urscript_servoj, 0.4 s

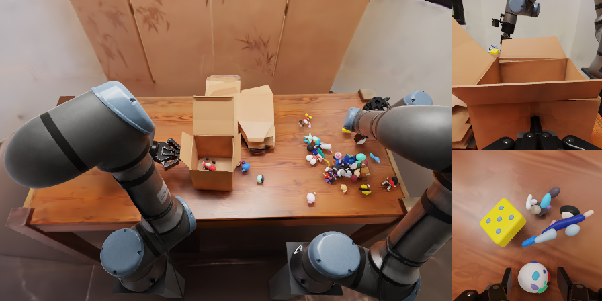R joints -110 -111 -116 -32 100 -44, 499 -555 36, 23 11 -97, 41 -91 0, 55. L joints -50 -100 -132 -104 43 159, 353 143 116, -2 -96 -27, -100 1 4, 0. Camera -159 7 983, 53 0 -85, 1 -100 0
servoj([-1.9204, -1.9423, -2.0326, -0.5581, 1.7540, -0.7721]) # right
rq_move(95) # right
servoj([-0.8793, -1.7465, -2.3124, -1.8079, 0.7498, 2.7832]) # left
rq_move(255) # left

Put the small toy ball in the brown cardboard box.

servoj([-1.9204, -1.9695, -2.0418, -0.5217, 1.7540, -0.7718]) # right
rq_move(212) # right
